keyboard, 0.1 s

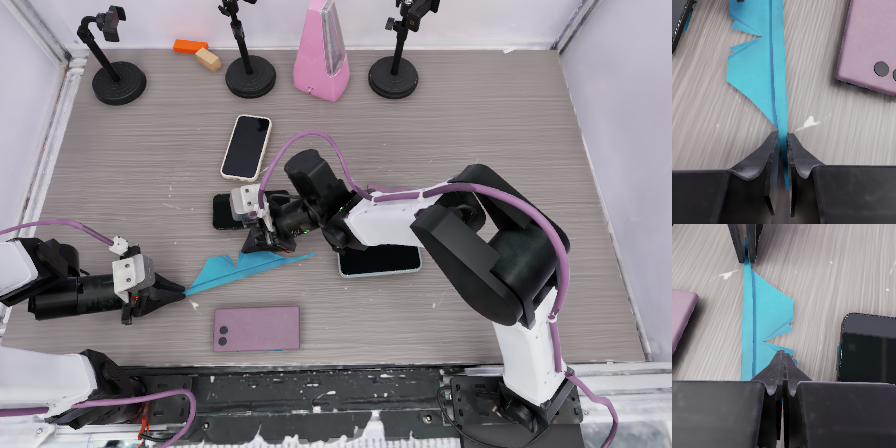R -148 672 232, -90 35 -25, -26 0 97, 0. L -267 689 156, 85 48 24, 30 -4 -95, 8. Camera 709, 1 92 38, 100 -1 0

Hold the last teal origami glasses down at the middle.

R> f2 L> x6
